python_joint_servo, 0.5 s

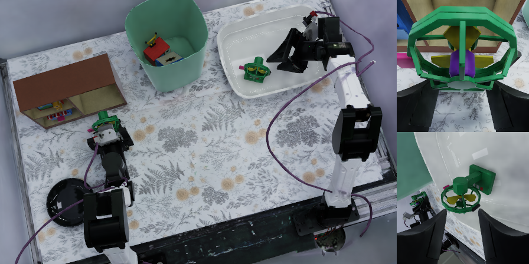R joints -12 125 102 -40 -41 31, 497 -289 121, 48 55 -68, -34 -60 -72, 51. L joints -8 113 31 68 -9 -3, 446 272 51, 98 3 -22, 4 -100 2, 66. Camera 57 88 1387, 22 -6 -97, -27 -96 0
right.servo_j([-0.218, 2.184, 1.778, -0.695, -0.708, 0.545])
right.gripper.move(0.051)
left.servo_j([-0.137, 1.966, 0.548, 1.188, -0.156, -0.055])
left.gripper.move(0.066)

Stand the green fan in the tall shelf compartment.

right.gripper.move(0.052)
left.servo_j([-0.126, 2.003, 0.621, 1.171, -0.145, -0.054])
left.gripper.move(0.024)
